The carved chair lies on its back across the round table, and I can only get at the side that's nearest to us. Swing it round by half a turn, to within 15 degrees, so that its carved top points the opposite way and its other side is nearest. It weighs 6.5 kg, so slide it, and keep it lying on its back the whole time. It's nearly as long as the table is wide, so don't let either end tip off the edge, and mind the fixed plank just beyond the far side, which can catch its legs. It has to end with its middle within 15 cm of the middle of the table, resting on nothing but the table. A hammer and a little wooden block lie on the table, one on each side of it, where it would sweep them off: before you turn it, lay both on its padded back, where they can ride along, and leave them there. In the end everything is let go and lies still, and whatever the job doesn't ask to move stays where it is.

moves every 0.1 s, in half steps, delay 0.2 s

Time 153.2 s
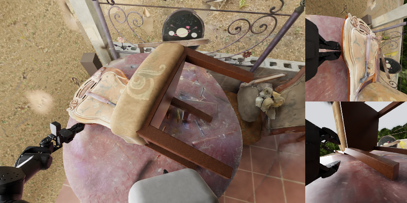C561 R500723261453509588497599488067e591671169 L366730333536558573590500456000e373631235

L512470529510500497500
L512470529508502497500
L512468529508502497500
L500500500500500500500
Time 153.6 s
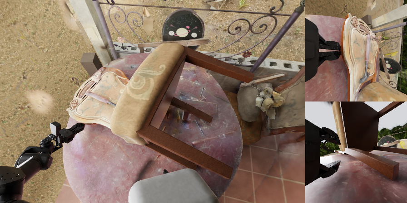C561 R500723261453509588497599488067e591671169 L366730333536558573590499456000e373631235

hold
L502496504
L502496504
L502496504
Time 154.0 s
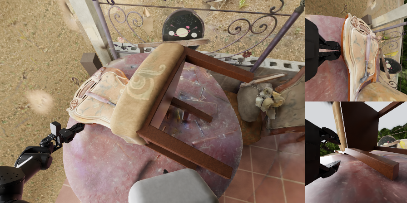C561 R500723261453509588497599488067e591671169 L366730333536559573590499456000e374631235

L497494508506502497500
L494494515512502497500
L494490519508500499500
L498484520
L501478522
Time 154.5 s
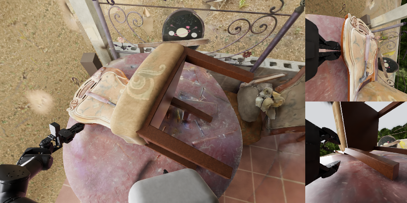C561 R500723261453509588497599488067e591671169 L366730334538556574589499455000e374633236

L501474526
L502470532506500499500
L503468538508500499500
L505464542510500499500
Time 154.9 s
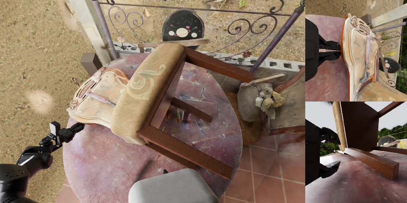C561 R500723261453509588497599488067e591671169 L366730334537558573589499455000e374633237

L506462548510500499500
L508462549510502499500
L508464551510502499500
L510464553510500497500
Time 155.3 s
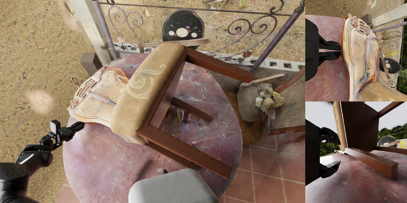C561 R500723261453509588497599488067e591671169 L366730336537558572589499455000e375633238

L512466553510500497500
L513468555510502497500
L515470557510502497500
L517472556510502499500
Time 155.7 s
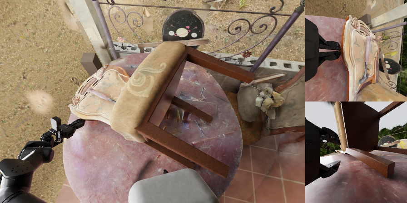C561 R500723261453509588497599488067e591671169 L366729341537558572589499455000e376634241

L519474556510502499500
L519476554508502497500
L521476554508502497500
L521474554508502497500
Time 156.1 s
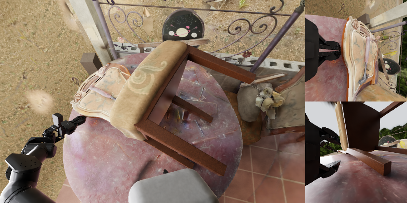C561 R500723261453509588497599488067e591671169 L366729347537558573589499454000e379636245

L518472552508502497500
L518474550508502497500
L520474548508502497500
L517474542508500497500
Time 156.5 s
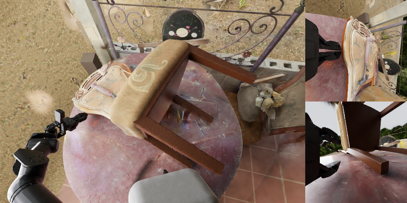C561 R500723261453509588497599488067e591671169 L368729352538558572589499454000e382639249

L516474534508500497500
L514474533508502497500
L514474535508502497500
L515474537508500497500
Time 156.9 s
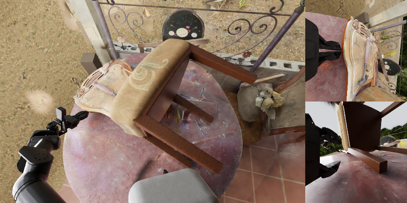C561 R500723261453509588497599488067e591671169 L368729355538558572589499454000e384641252

L515474537508500497500
L514474535508500497500
L514474531508500497500
L513476527508500497500
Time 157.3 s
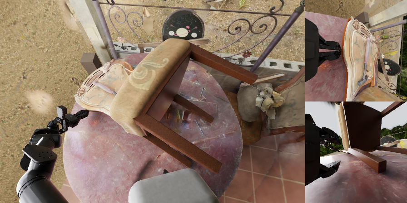C561 R500723261453509588497599488067e591671169 L369729357538558572589499454000e386642253

L513476525508500497500
L513476525508500497500
L513476523508500497500
L513474523508502497500
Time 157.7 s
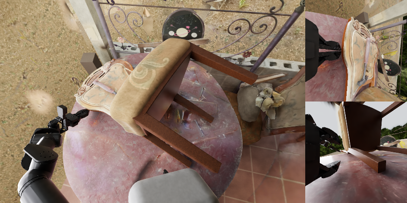C561 R500723261453509588497599488067e591671169 L369729358538558572589500454000e386642254

L511474523508502497500
L511474523508500497500
L511476523508500497500
L511474521508500497500
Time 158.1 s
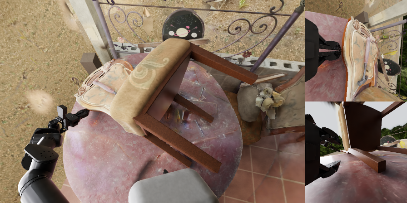C561 R500723261453509588497599488067e591671169 L369729358538558572589499454000e386642254

L511474521508502497500
L511474521508502497500
L509476521508500497500
L509476523508500497500
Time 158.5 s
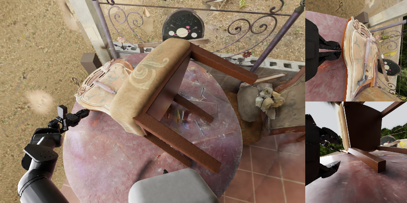C561 R500723261453509588497599488067e591671169 L369729358538558572589499454000e386642254

L509474523508500497500
L512474533508500497500
L514474545508500497500
L516474550508500499500
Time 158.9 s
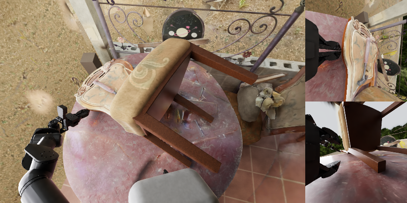C561 R500723261453509588497599488067e591671169 L370729358538557572589499454000e387643254

L516474548508500499500
L513474539508500497500
L512476535508498497500
L509482521508498497500
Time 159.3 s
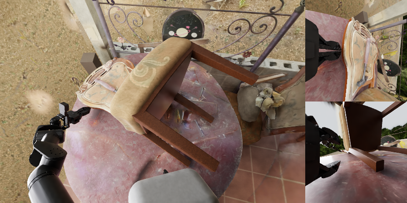C561 R500723261453509588497599488067e591671169 L370728363538558572589500454000e391647258

L505490511508500497500
L502494504508500497500e516524500
L500500500
L493500489e499506494
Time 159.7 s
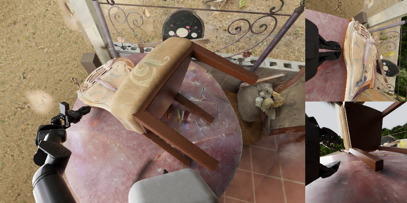C561 R500723261453509588497599488067e591671169 L371728364538556574589500455000e393649258

L487502479
L478500466
L473496459
L468488455
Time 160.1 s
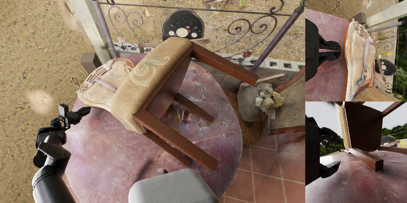C561 R500723261453509588497599488067e591671169 L370728362539553575589500454000e392649256

L470484455
L468480450498500500518
L465476446498500500518
L459462441500498500540
